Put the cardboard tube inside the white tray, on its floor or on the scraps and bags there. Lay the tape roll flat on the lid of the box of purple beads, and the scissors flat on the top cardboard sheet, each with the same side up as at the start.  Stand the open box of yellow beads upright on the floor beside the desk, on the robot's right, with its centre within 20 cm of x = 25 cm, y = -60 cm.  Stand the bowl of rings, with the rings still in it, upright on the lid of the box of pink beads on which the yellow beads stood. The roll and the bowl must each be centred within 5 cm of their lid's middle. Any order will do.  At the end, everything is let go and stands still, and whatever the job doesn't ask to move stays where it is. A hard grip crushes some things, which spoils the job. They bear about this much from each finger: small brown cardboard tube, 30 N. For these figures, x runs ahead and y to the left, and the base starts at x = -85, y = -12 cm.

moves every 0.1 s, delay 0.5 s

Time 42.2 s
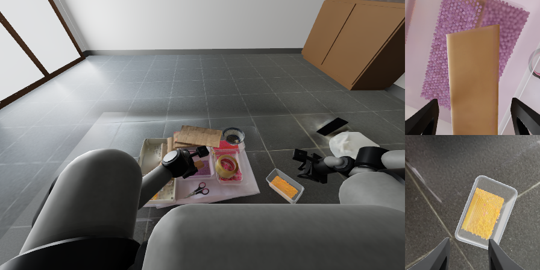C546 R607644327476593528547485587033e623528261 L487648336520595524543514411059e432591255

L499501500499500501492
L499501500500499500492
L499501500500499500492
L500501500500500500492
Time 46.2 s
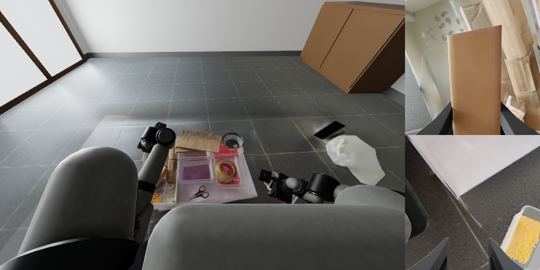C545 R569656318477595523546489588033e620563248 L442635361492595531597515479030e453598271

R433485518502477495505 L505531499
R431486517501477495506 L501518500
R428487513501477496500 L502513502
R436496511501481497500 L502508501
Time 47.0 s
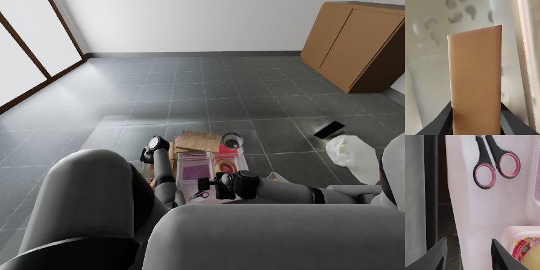C545 R513652317479598505491493599039e595579278 L435663365488595530599514494030e477601278

R500503504
R499497506
R500496507
R499496507
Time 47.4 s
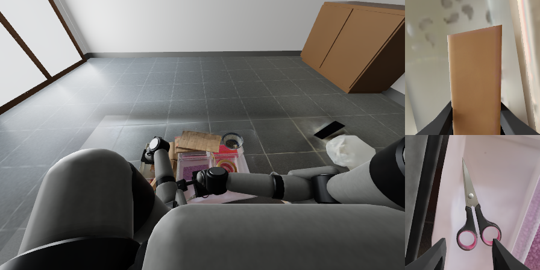C545 R495656319482598501473494596040e579581289 L435664365488595530599514494030e478601278

R499497504
R499498501
R500498501
R500498501
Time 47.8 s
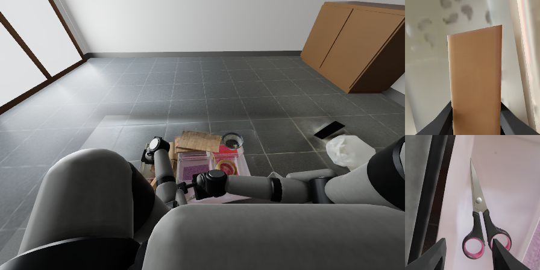C545 R495659318483598499473496596040e578583288 L435664365488595530599514493030e478601278

hold
hold
R496504502 L500499499499500500520
R492509504 L500499499499500500520
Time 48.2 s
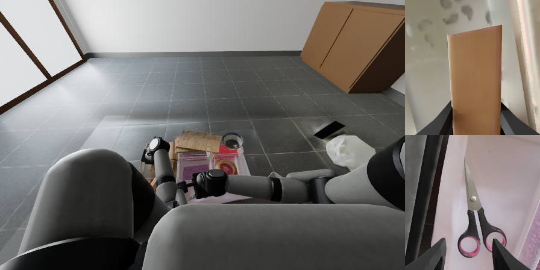C545 R495658319482598501473494596040e578583288 L435665365488595530599514493030e478601278

R491517503 L500499500500500500512
R491523499
R494521497 L500491498
R496514498 L500483497
R496506500 L498463494
R498504500 L496450490
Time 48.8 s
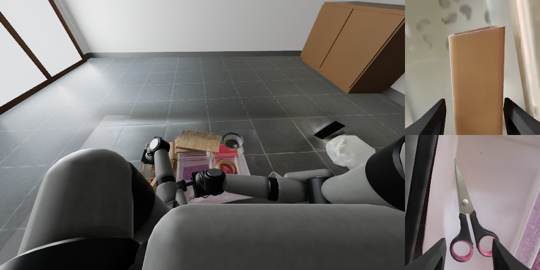C545 R494661321482598502474493596040e576584288 L435665365488595530599514493049e478601278

R499503499 L491444488501509501500
R499504499 L488447487502518500500
R500502499500500500460 L483453485502521501500
R500500499500500500460 L484458486502522501500
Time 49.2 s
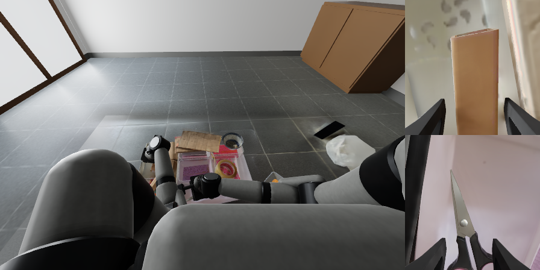C545 R492668321482598502473494596040e572587287 L436660365489595530599514492049e476601277

R500500499500500500475 L491470490502517501500
R500500499500500500480 L495482493501511501500
R500500499500500500480 L501494496499506499500e480492493
R500499499499500500480 L500499497e483492496
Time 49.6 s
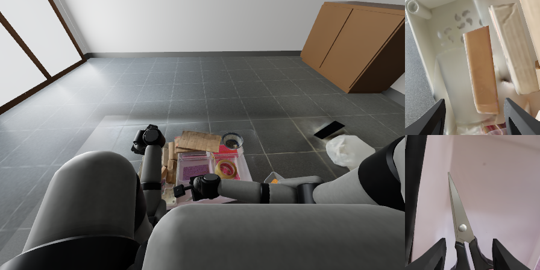C545 R492670321482598502473493596033e572587286 L434638362496594534596513477049e462602269

R500493498 L498498499
R500487497 L501498501
R500474495 L501497501e486492498
R503466492 L501498501e482490498
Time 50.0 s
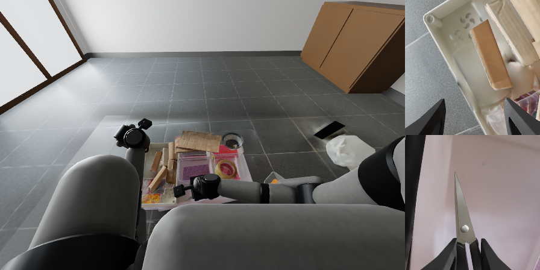C545 R491670321482598502474493596020e572587286 L430627359503593536590514458049e451601262

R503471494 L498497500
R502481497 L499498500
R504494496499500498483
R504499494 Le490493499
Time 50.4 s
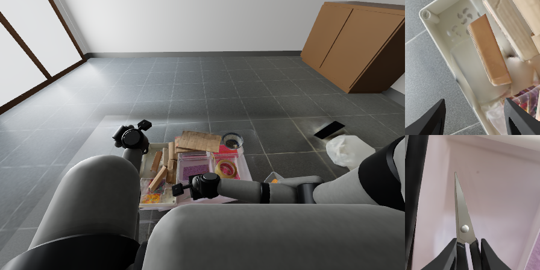C545 R490666321480598503474492596020e572587287 L430628358503594535589513457049e447600261

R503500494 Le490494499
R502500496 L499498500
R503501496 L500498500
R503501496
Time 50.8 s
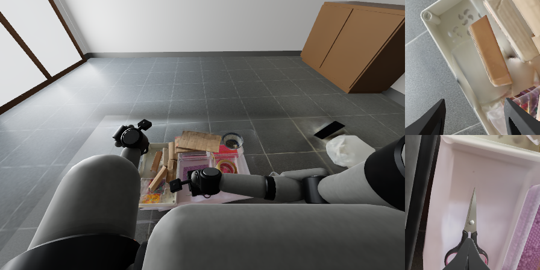C545 R490655321480598504474491596000e574583289 L429627358502593536589514457049e444598261

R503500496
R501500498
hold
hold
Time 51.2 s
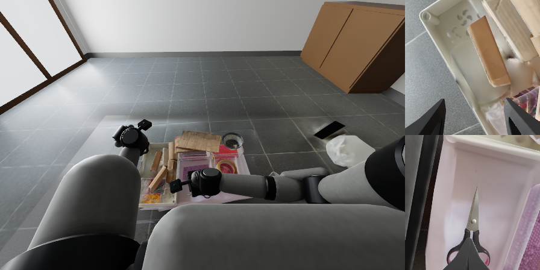C545 R490655320481598504474491596000e575583290 L430627358503593536589514457049e442597261

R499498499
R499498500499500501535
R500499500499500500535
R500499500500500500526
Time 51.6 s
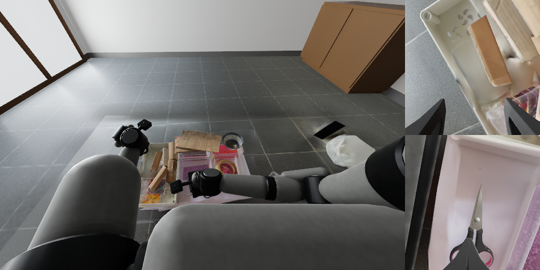C545 R491656320482598503474493596000e575583290 L430627358503593536589514457049e441597261

R500498501501500500507
R500498502
R500498502
hold
R503501503499503502500
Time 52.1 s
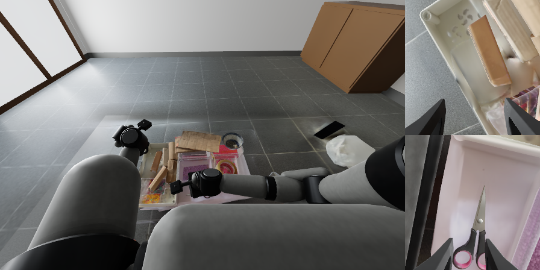C545 R491656319482598501474494596030e575583290 L430627358503593536589514457049e441597261

R505503504498505503500
R512509508495512506500
R514514506492516510500
R510523504494512506500
R501530497496505502500
R491524494
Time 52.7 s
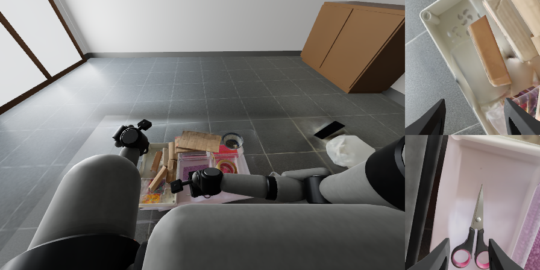C545 R491656320480598502476494597033e576583289 L430627358503593536589514457049e441597261

R489513500
R493506503
R498504502
R499503501
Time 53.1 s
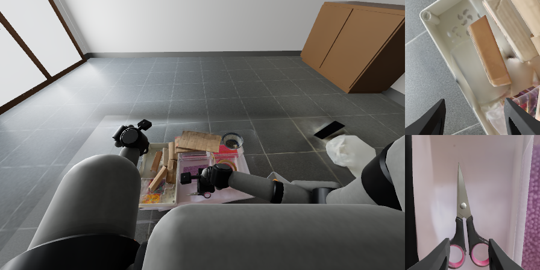C545 R497663324473596498492499600033e579588282 L430627358503593536589514457049e441597261

R499503502
R499501503
R499500502
R498499502
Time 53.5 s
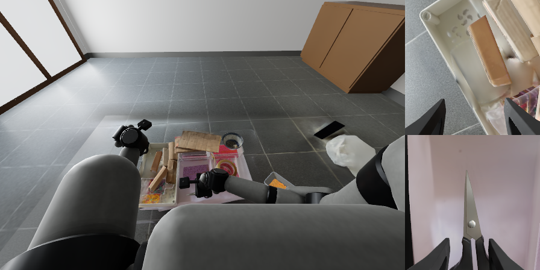C545 R494669322471596497493501600033e575591281 L430627358503593536589514457049e441597261

R498499502
R498499502
R498499502
hold
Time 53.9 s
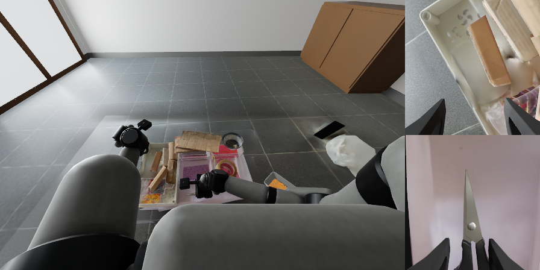C545 R494670322471596497493501600033e575591280 L430627358503593536589514457049e441597261

hold
hold
hold
hold
R500500500
hold
R500501500
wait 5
R501501500500500500466
R501501500500500500466
R501501497500500500480
R501501498500500499480
R501501498500500500480
R501494497
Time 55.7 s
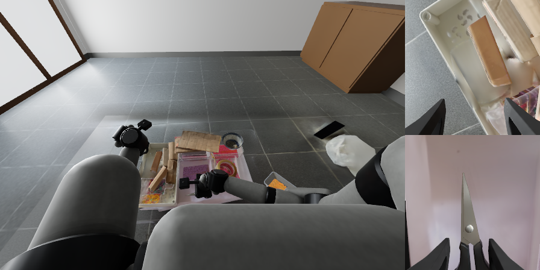C545 R494670323471596498493500600027e575591280 L430627358503593536589514457049e441597261

R500488495
R499472494
R500463492
R501467497
R502478497
R504492494497499499490
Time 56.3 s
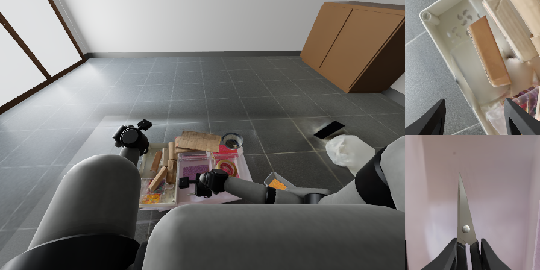C545 R493669323470595498494500600020e575591280 L430627358503593536589514457049e441597261

R502498493497499499490
R501499493
R501499494
R501499494
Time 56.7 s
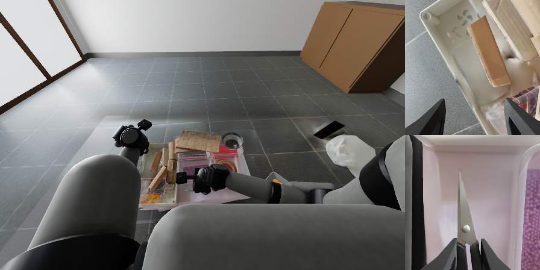C545 R492656323470595501494497600020e578589282 L430627358503593536589514457049e441597261

R501499494
R501499496
R501499498
hold
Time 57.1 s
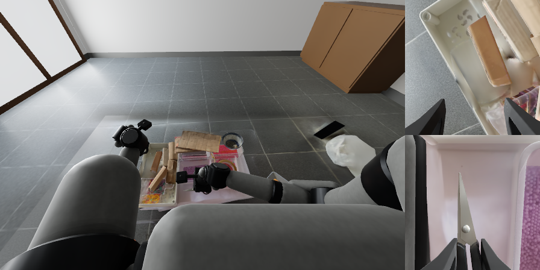C545 R492655323470595500494498600020e578588283 L430627358503593536589514457049e441597261

hold
hold
hold
hold
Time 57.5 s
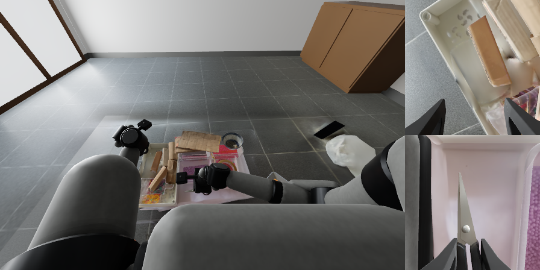C545 R493655322470596498493500600020e578587283 L430627358503593536589514457049e441597261

R500493502
R500486505
R500469513
R500457518
R500451533
R500453544501501500490
R502468560502505500490
R499481565502507501490
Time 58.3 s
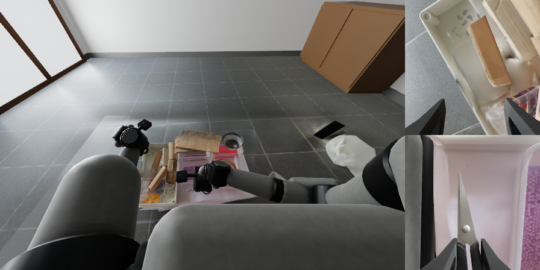C545 R493652322471596497493501600020e579585285 L430627358503593536589514457049e441597261

R499493564501507500490
R497497562500506500490
R495495562501505501490
R496493563501505502490
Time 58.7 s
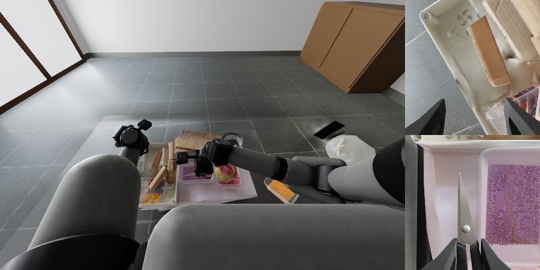C545 R494635335471596497494501600020e579577294 L430627358503593536589514457049e441597261

R496497548501504501490
R496500536501503501490
R493506520
R495511511
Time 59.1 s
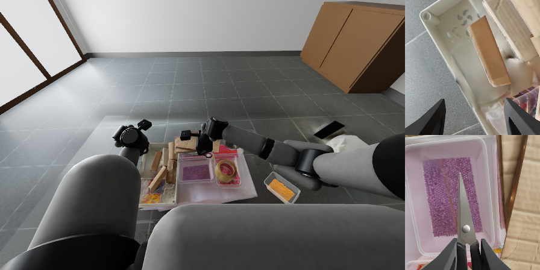C545 R496634361472596500505501600020e570573302 L430627358503593536589514457049e441597261

R498513506
R498512504
R499507503
R499501504
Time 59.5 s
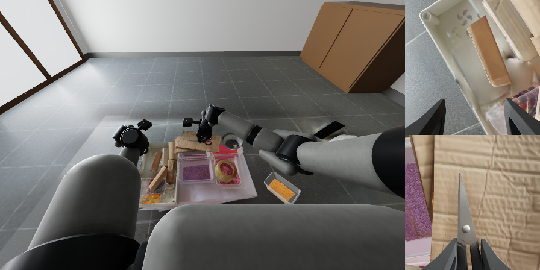C545 R496635378471596501510502600020e559568307 L430627358503593536589514457049e441597261

R499498505
R499498505
R499498505
R500498504
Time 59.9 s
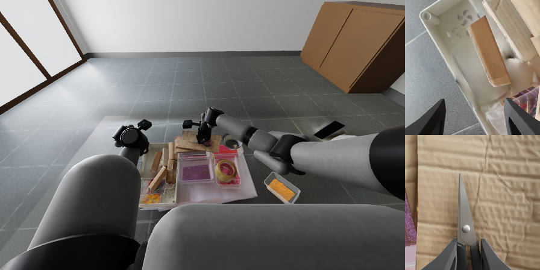C545 R496640379471596501509502600020e556569307 L430627358503593536589514457049e441597261

R499498502
R500499502
hold
hold
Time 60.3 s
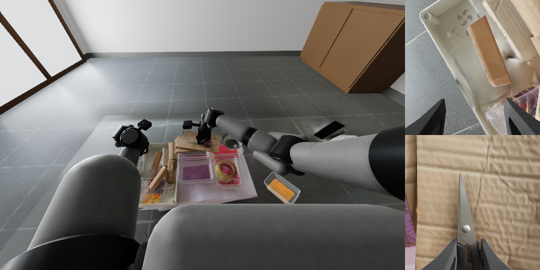C545 R495640380471596501509502600020e556569307 L430627358503593536589514457049e441597261

hold
hold
R500499500500500500518
R501499500500501500518
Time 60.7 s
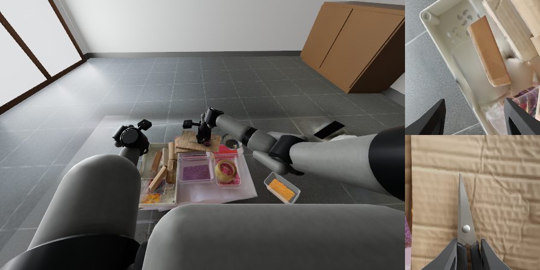C545 R495640381471596502510501600020e555569307 L430627358503593536589514457049e441597261

R500499499500500500516
hold
hold
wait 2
R502493499
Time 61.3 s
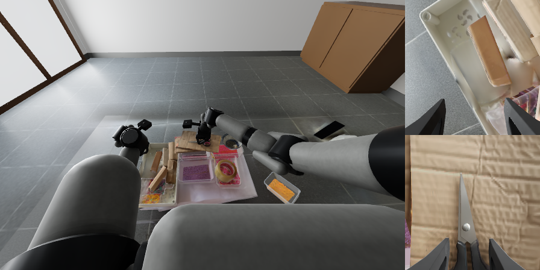C545 R495640381471596502510500600035e555569307 L430627358503593536589514457049e441597261

R504486499
R518482487
R532480476
R547491465
R556502457498501498500
R555510449497501498500
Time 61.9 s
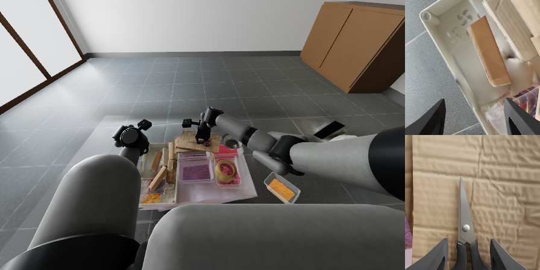C545 R495638381470595503510500600036e558569307 L430627358503593536589514457049e441597261

R552512447498501498500
R546513446498503501500
R542516444496505504500
R537520446496506505500
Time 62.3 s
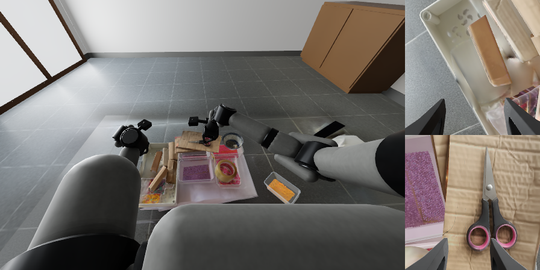C545 R505629372469595505509498600036e574570302 L430627358503593536589514457049e441597261

R533521450496506504500
R516520467497503502500
R504519485e504499492
R498509497e500497502
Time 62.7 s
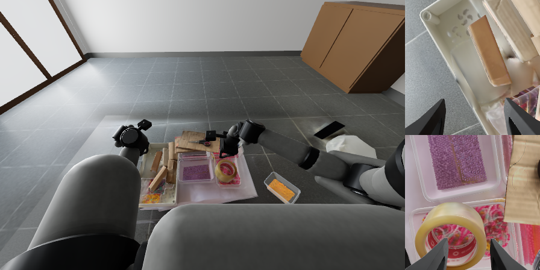C545 R523632350467594503511500599036e596573287 L430627358503593536589514457049e441597261

R498501500
R499498502
hold
hold
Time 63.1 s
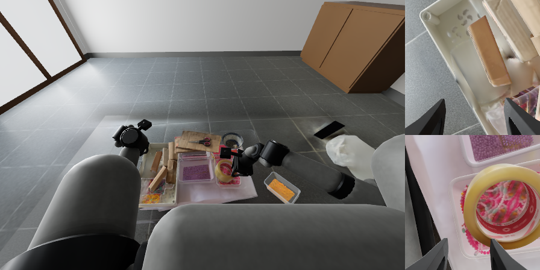C545 R533640334463593502518505598036e606575271 L430627358503593536589514457049e441597261

hold
hold
R494506501499499501500
R491513502
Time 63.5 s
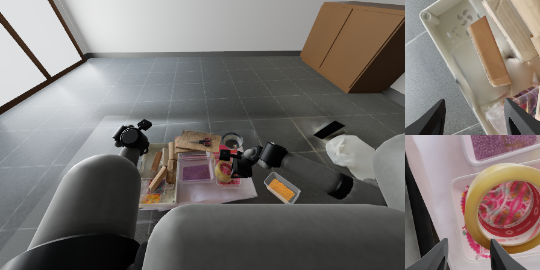C545 R532642334463593502518505598036e606575272 L430627358503593536589514457049e441597261

R488523501
R486528501
R489524500
R491516498
R497506502
R499501502
R501499502500500500463
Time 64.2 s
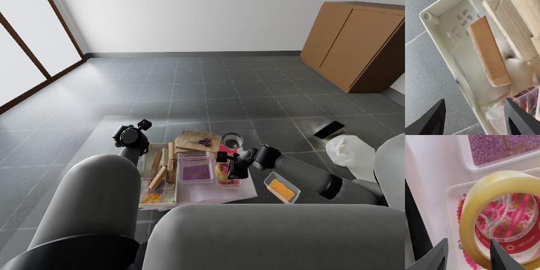C545 R529648335463593501517505598036e603578273 L430627358503593536589514457049e441597261

R501499501500500500463
R501499501500500500478
R501499501500500500484
R501499501500500500484
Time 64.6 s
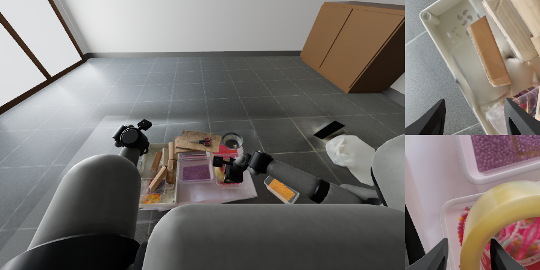C545 R526654334462593500517507598036e599582273 L430627358503593536589514457049e441597261

R501499501500500500484
R503493501
R504487501
R500474498
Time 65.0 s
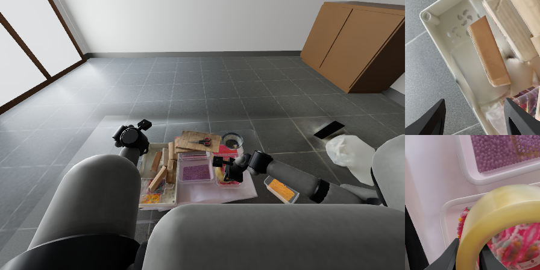C545 R526655334462593500517507598017e599582273 L430627358503593536589514457049e441597261

R498465496
R496470496
R496480494
R499493492
R498498493
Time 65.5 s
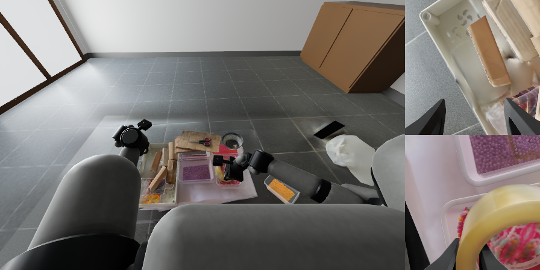C545 R526652334462592501517506598017e600581273 L430627358503593536589514457049e441597261

R499499496
R499499496
R499499496
R499499496
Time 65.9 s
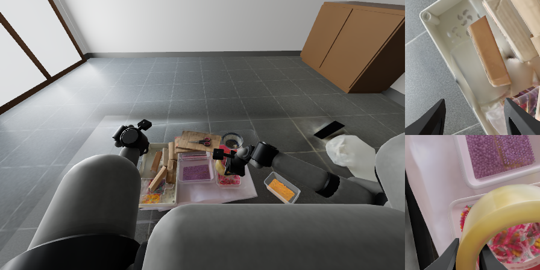C545 R525642335462593502517505598017e602578274 L430627358503593536589514457049e441597261

R499499497
R500499498
hold
hold
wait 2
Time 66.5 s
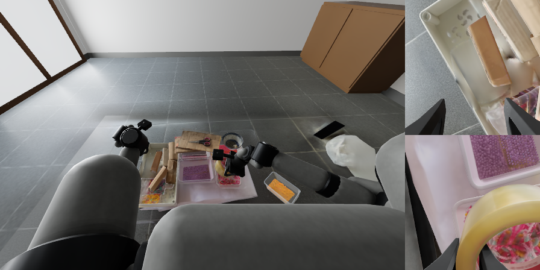C545 R525642334462592501517506598017e602577275 L430627358503593536589514457049e441597261

R494499500500500497490
R489500499500500494490
R474501502500499488490
R464500505500499483490
R448497510501498484490
R440494517503498487490
R438495519503499494490
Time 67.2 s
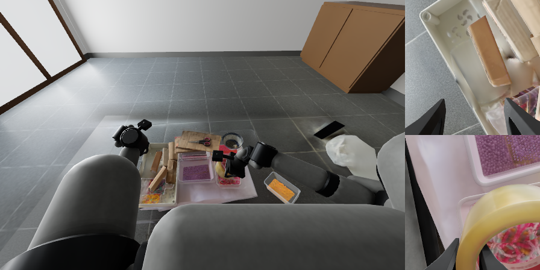C545 R525642332465594499517507598017e600577277 L430627358503593536589514457049e441597261

R437495516
R453500512
R467502508
R482506506
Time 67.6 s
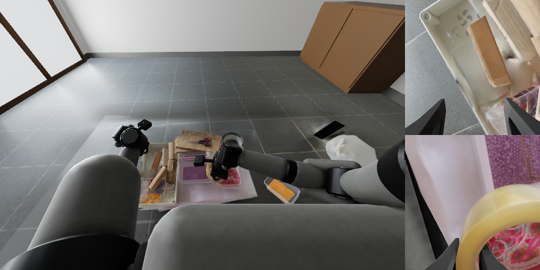C545 R512646332488599496518506598017e583577292 L430627358503593536589514457049e441597261

R493511505
R497511506
R498510505
R497504505
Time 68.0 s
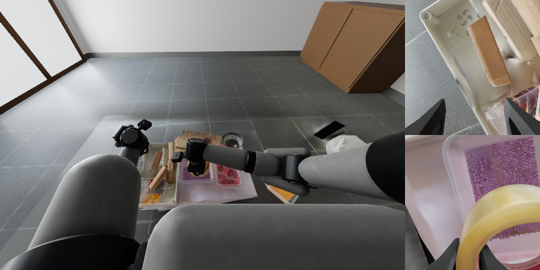C545 R491645337492600497517504599017e562576300 L430627358503593536589514457049e441597261

R498500505e497496502
R499499504e498496503
R500500502
R500500503
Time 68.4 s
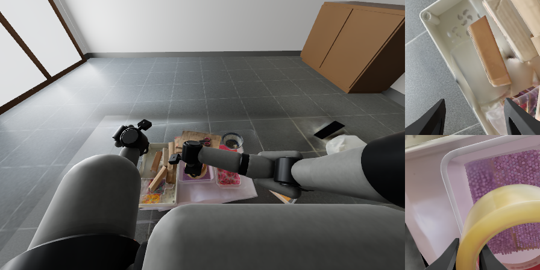C545 R489650337492600496516505598017e558578299 L430627358503593536589514457049e441597261

R500500503
hold
hold
hold
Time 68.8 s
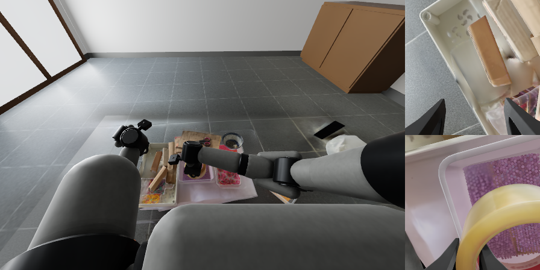C545 R488651337491600497517505598017e557578299 L430627358503593536589514457049e441597261

hold
hold
hold
R501499500500500499520
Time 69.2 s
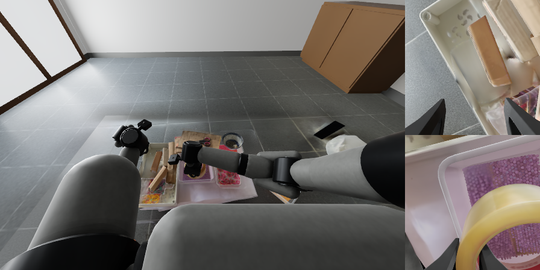C545 R488651337491600497517504599017e557578299 L430627358503593536589514457049e441597261

R501499500500500499520
R500499499500500500517
R498498499
R499498499
hold
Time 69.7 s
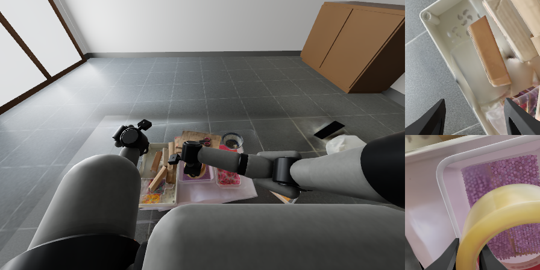C545 R488651338491600498517504599017e557578299 L430627358503593536589514457049e441597261

hold
R500493499
R501486499
R507471501502500502500
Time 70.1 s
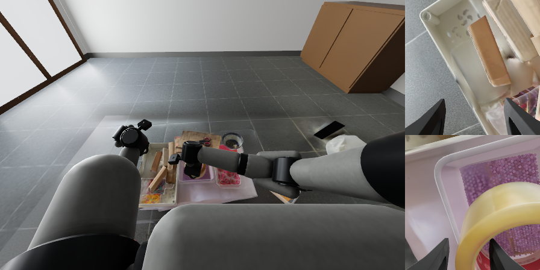C545 R488651338491600498517504599035e557578299 L430627358503593536589514457049e441597261

R515463499502501503500
R533461501507502508518
R545462502512503514518
R557467505515506515524
R559472502514506514515
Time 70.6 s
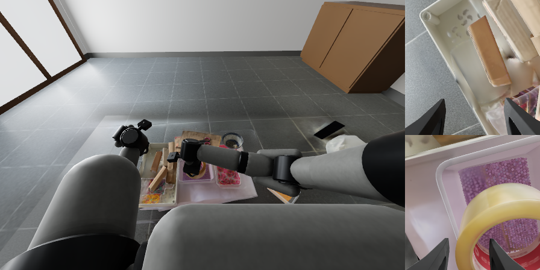C545 R488646339490599500517502599035e559577300 L430627358503593536589514457049e441597261

R551473500512504512519e559500450
R544476499511503511512e549496453
R530485497507502508510
R520493495503502504505
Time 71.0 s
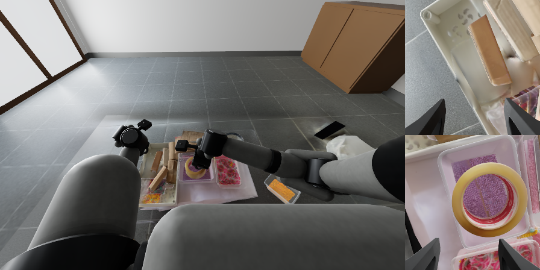C545 R498627340473595514520491598054e578576294 L430627358503593536589514457049e441597261

R510498497
R507495505
R501498501
hold
